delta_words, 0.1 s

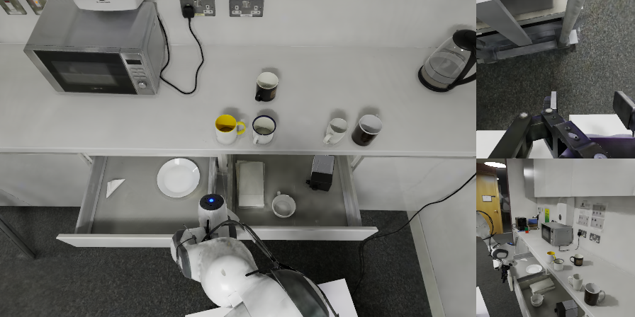R -75 1152 186, -1 96 -28, -100 -1 0, 63. Camera 1073, 0 89 45, 100 0 0

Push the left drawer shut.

R down 1 away 12 tipaway 1 tipright 1
